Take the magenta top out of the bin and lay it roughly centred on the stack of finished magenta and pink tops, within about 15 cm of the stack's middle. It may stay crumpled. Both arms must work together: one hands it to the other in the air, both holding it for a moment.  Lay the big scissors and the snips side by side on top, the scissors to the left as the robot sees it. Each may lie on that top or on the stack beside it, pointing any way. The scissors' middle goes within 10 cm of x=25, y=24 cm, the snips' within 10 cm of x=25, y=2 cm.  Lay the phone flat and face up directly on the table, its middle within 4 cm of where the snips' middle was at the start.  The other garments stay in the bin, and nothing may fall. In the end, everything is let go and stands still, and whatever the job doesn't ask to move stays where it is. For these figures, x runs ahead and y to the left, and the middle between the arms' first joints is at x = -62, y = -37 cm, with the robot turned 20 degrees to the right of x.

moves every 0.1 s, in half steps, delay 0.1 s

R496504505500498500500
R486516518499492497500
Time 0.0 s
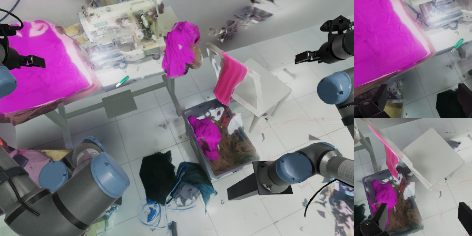C564 R634663394498589546600500505087 L370660385499588548600500502087

R469536539497482492500
R452560558494472489500
R437582574493462486500
R424604581492454484500
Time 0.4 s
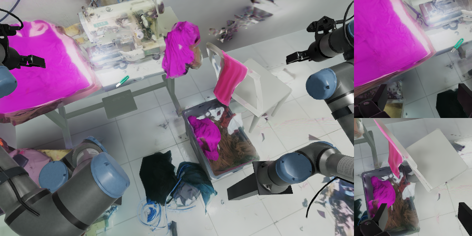C564 R628671401497590543598495517087 L370660385499588548600500502087

R412624583493448480500
R404646577491442479500
R398664569491436479500
R395682556489430478500
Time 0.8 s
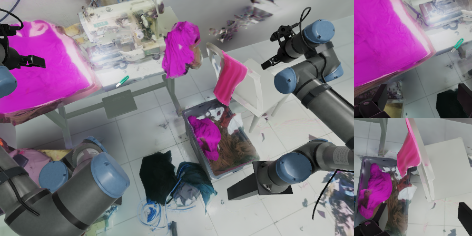C564 R612694416495593537585485550087 L370660385499588548600500502087

R395694539489426478500
R399704519489424478500
R408708497489424478500
R421708476491422479500
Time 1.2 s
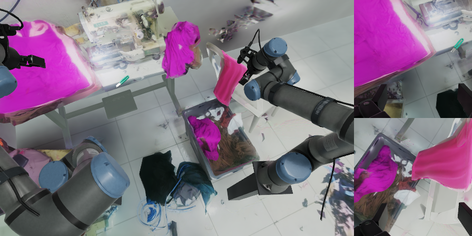C564 R593730422492596527551480584087 L370660385499588548600500502087

R434702460491422481500
R447692444490424483500
R459678431491426485500
R473662424491430485500
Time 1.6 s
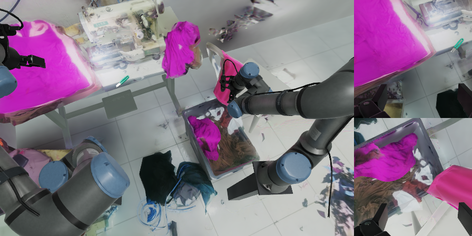C564 R581767415493598518502482598087 L370660385499588548600500502087

R485644420492434488500
R495624422491440490500
R502604425492446493500
R505584435494454493500
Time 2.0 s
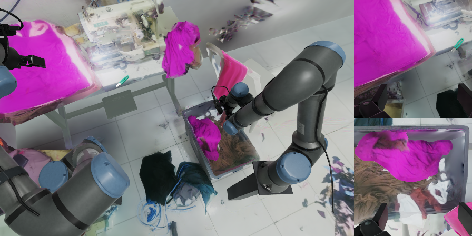C564 R579793400494599510461489591087 L370660385499588548600500502087

R508564445496464494500
R506546459497474497500
R504528474498484499500
R500512489498492499500
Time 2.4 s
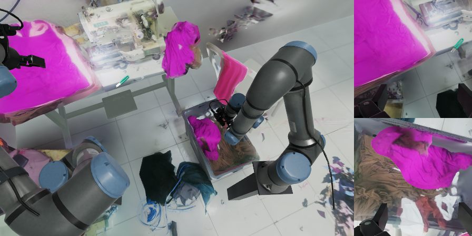C564 R580804391496600506442493581087 L370660385499588548600500502087

hold
hold
hold
hold
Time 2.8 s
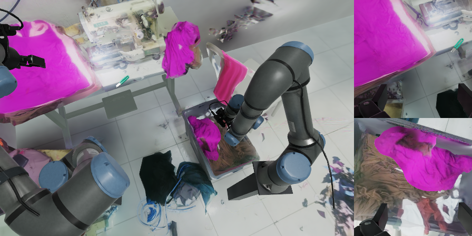C564 R580805390496600505440494580087 L370660385499588548600500502087

R498504504
R495514511499494502500
R492532519498488506500
R491552527497480507500
R493572534498474510500
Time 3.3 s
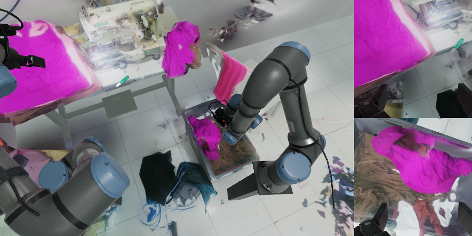C564 R579808392494600504436493577087 L370660385499588548600500502087

R495588539498468510500
R500602541499466513500
R505614541500462515500
R515624538502460516500
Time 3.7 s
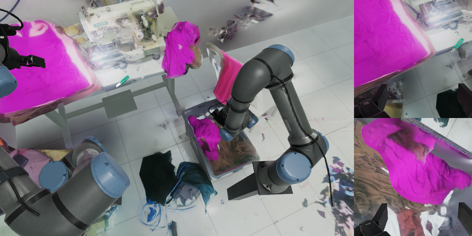C564 R578825400486599502423488562087 L370660385499588548600500502087

R522632531504458517500
R530636521508460518500
R537636511509460519500
R540630501512462518500
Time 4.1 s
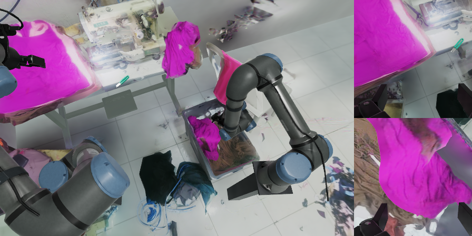C564 R582848405474597500411476539087 L370660385499588548600500502087

R542622491513464516500
R542610483514468514500
R539596479512472513500
R532578479511478511500
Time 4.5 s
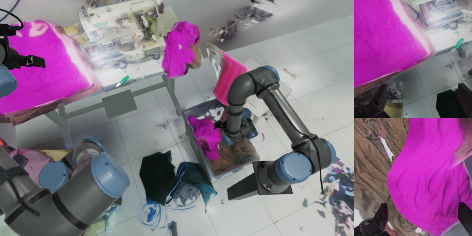C564 R589870404464593501408464516087 L370660385499588548600500502087

R527558481508482507500
R517536485505490504500
R507516492
R502506496
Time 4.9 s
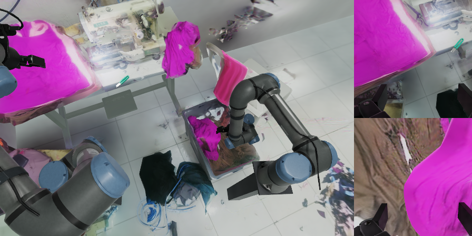C564 R593879402460591502409460505087 L370660385499588548600500502087

hold
hold
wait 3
R506512502500500500460
R507522503500500500460
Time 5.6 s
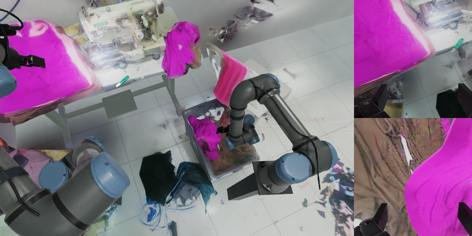C564 R593880401459591502409459505087 L370660385499588548600500502087

R509528504500500500460
R507524503500500500472
R505522504500500500488
R501520503
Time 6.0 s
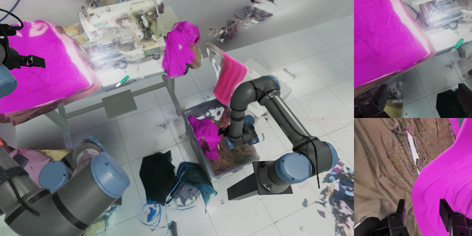C564 R594885402459591502409459505045 L370660385499588548600500502087

R497520501
R497518501
R497516501
R497514501
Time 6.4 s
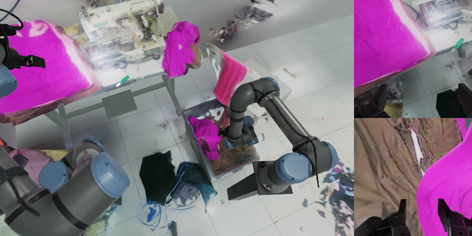C564 R594888403459591502409459505043 L370660385499588548600500502087

R498510499
R498510499
R496508500
R496510500
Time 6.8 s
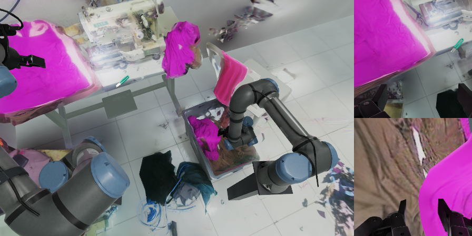C564 R594890403459591502409459505043 L370660385499588548600500502087

R496508500
R496508498
R496506500
R496506500
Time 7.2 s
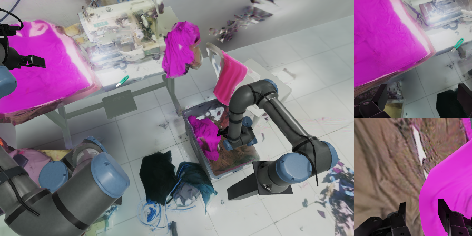C564 R593892403459591502409459505043 L370660385499588548600500502087

R497506501
R498506499
R498506499
R496506498
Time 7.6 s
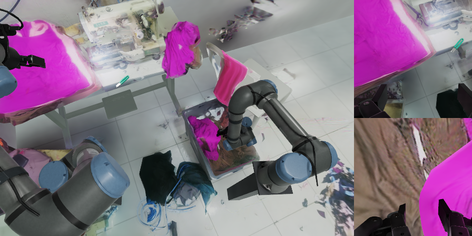C564 R593893403459591502409459505043 L370660385499588548600500502087

R496506498
R498504499
R497504501
R497506501
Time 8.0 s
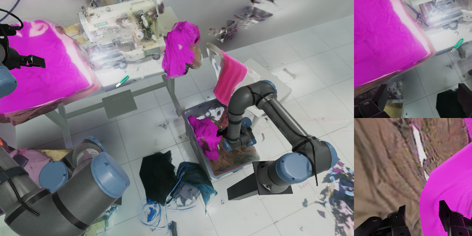C564 R592893403459591502409459505043 L370660385499588548600500502087

R496506500
R498506499
hold
hold
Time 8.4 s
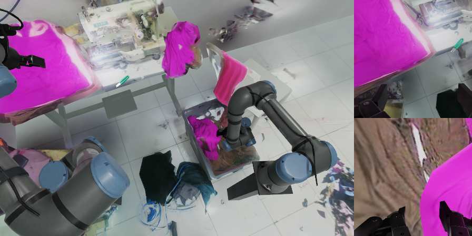C564 R592894403459591502409459505043 L370660385499588548600500502087

hold
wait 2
R501500498501500498460
R501500498501500498460
R501500498500500500460
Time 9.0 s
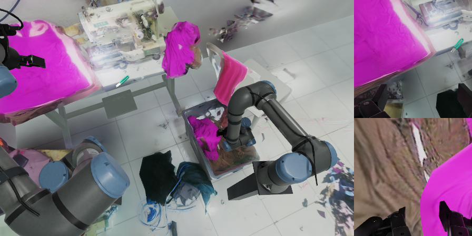C564 R592894403459591502409459505034 L370660385499588548600500502087

R501502498498500499474
R503496499498500499488
R501500503500500500491
R503498499500500500491
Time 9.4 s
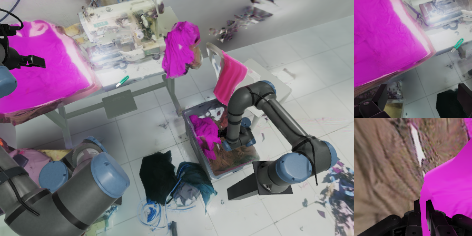C564 R592894403459591502409459505009 L370660385499588548600500502087

R500500500500500500491
hold
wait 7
R497492503501498498491
R488472513501492498491
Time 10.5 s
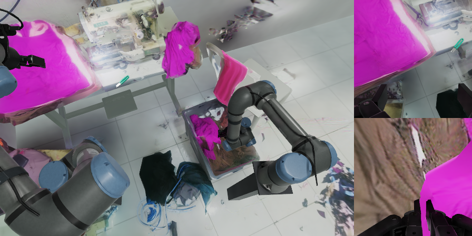C564 R592894403460591502409459505009 L370660385499588548600500502087

R474444526501486498491
R461412538503480499491
R449384540503474499491
R444358537503470499491
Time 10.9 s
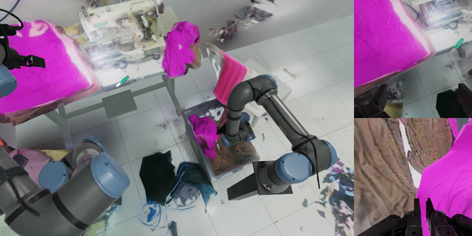C564 R588883407461592498408461497009 L370660385499588548600500502087

R440340530501466498491
R443326513501464498491
R446316495501460498491
R455312477503460499491
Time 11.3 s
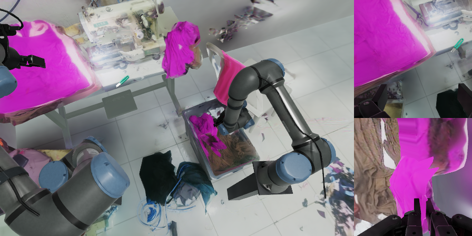C564 R578854410464593490410462477009 L370660385499588548600500502087

R464316461502460501491
R474328446502460501491
R485342437500462500491
R493360432500466500491
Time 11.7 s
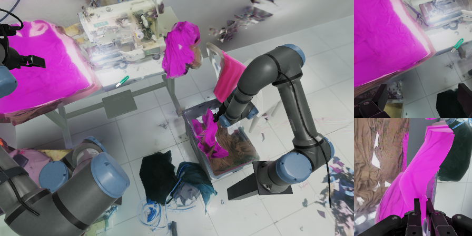C564 R572821402468593481419463454009 L370660385499588548600500502087

R501382435500472500491
R505408440499476502491
R506432453499482502491
R503458471501488503491
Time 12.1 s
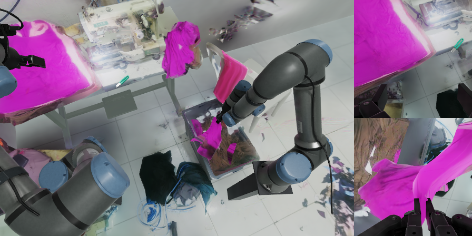C564 R572801391472593475428463441009 L370660385499588548600500502087

R498482488
R499496497
hold
hold
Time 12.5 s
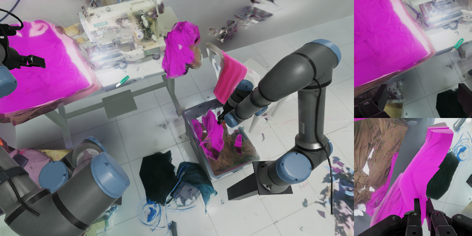C564 R573797388472593475431462438009 L370660385499588548600500502087

hold
hold
hold
hold
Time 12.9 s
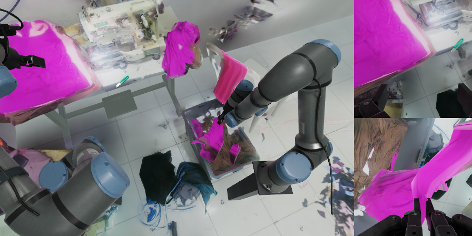C564 R573797388472593475431462438009 L370660385499588548600500502087

hold
hold
hold
hold
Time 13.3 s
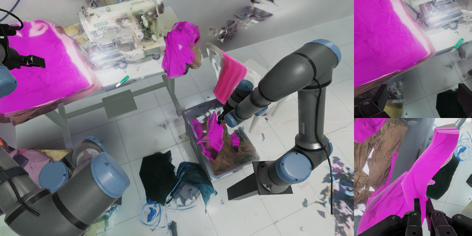C564 R573797388472593475431462438009 L370660385499588548600500502087

hold
hold
hold
hold
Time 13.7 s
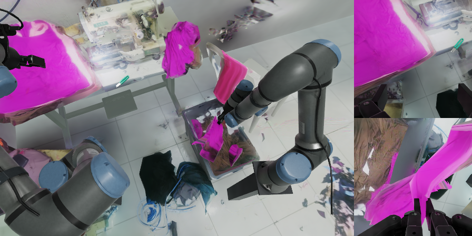C564 R573797388472593475431462438009 L370660385499588548600500502087

hold
hold
R494498504501498498491
R483496515503490499491
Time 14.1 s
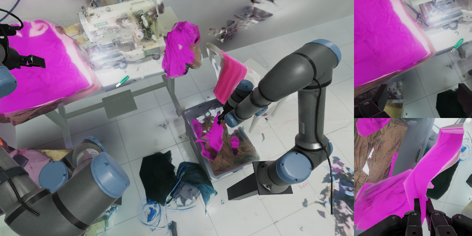C564 R573797388472593475431462438009 L370660385499588548600500502087

R464490529506480500491
R446484543508468501491
R424476553511460500491
R408464562514450502491
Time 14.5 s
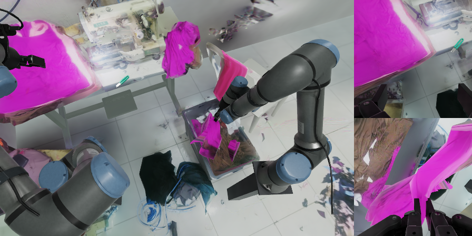C564 R566795394475594475441465428009 L370660385499588548600500502087

R392452564516442502491
R377436562516434502491
R364420559517428501491
R357402549517424501491
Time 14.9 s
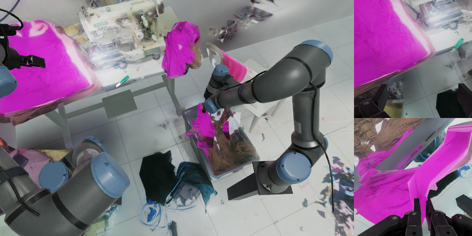C564 R545786405484596476473472408009 L370660385499588548600500502087

R351386541516420502491
R351372525516418502491
R353358511516416502491
R360348494515416500491
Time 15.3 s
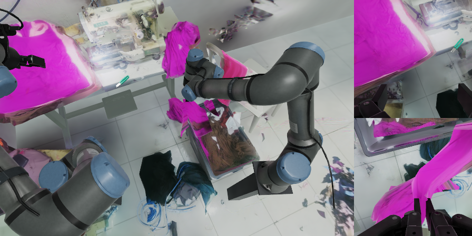C564 R518764412494598481523483404009 L370660385499588548600500502087

R369340481513418499492
R383338469512420498492
R398338458511424500492
R416344452509428499491
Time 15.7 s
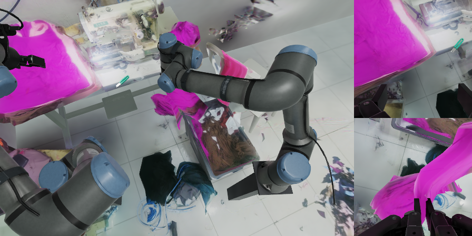C564 R495735408502599488568489427009 L370660385499588548600500502087

R432354449507434499492
R445368449508442497491
R459386453505450498492
R471406460505460498491
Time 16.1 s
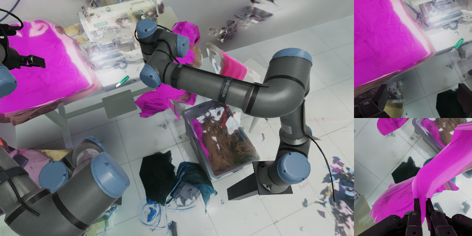C564 R483709399507600495591491460009 L370660385499588548600500502087

R482430471503470499492
R489458480503482499491
R495482491500492500491
R499494497
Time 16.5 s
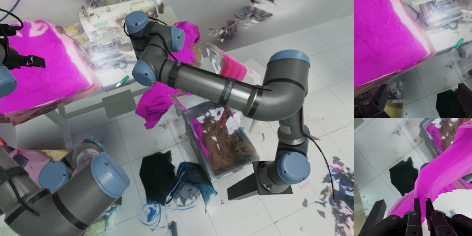C564 R480698394509600498597491477009 L370660385499588548600500502087

hold
hold
hold
hold
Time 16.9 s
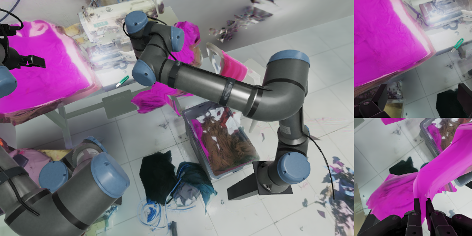C564 R479697394509600497597491477009 L370660385499588548600500502087

hold
hold
hold
hold
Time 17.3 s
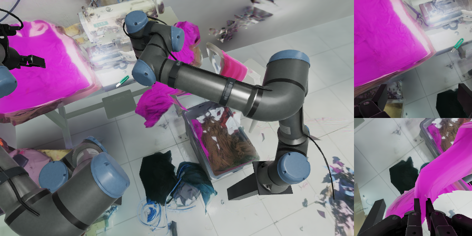C564 R479697394509600497597491477009 L370660385499588548600500502087

L507506503500504500500
L525522512501516498500
L554546526502534494500
L585570535503552493500
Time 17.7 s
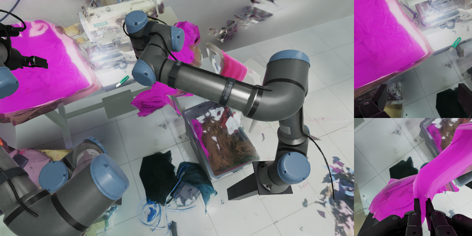C564 R479697394509600497597491477009 L373662387502587548600499496087

L613586535506566492500
L637598530509574489500
L654602520512580486500
L664604505515582485500
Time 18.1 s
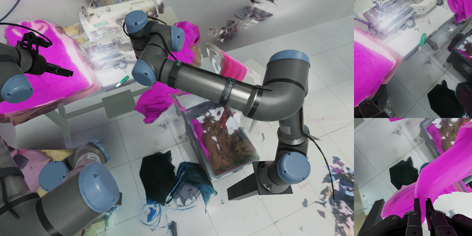C564 R479697394509600497597491477009 L394678393528584546589494456087

L669598487518580483500
L665592472521576480500
L655580460521568480500
L636568452521558480500
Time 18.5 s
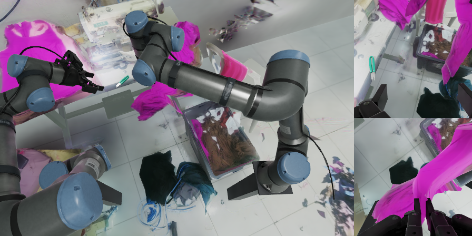C564 R479697394509600497597491477009 L425695390557575533556494417087

L615554452518548483500
L584540459514536486500
L550524473507522492500
L521510487503508497500
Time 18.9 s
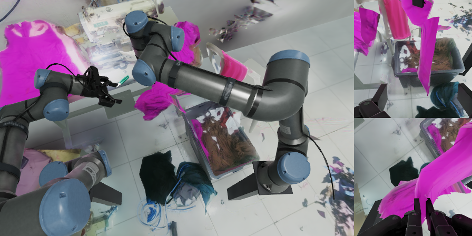C564 R479697394509600497597491477009 L444705382573565522529499404087

L505502498
hold
hold
hold
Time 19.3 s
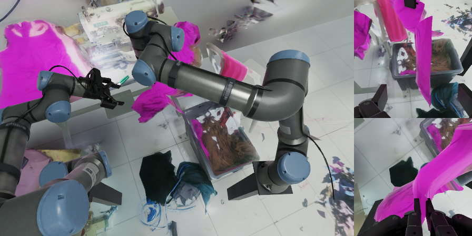C564 R479697394509600497597491477009 L446705381573565521527500404087

hold
hold
hold
hold
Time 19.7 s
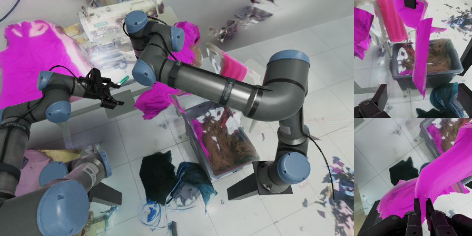C564 R479697394509600497597491477009 L446705381573565521527500404087

hold
hold
hold
hold
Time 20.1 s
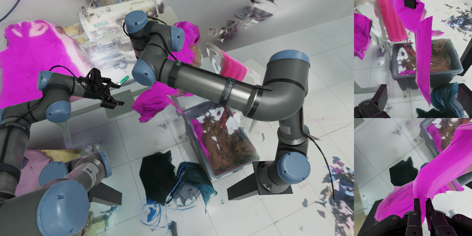C564 R479697394509600497597491477009 L446705381573565521527500404087

hold
hold
hold
L504504502
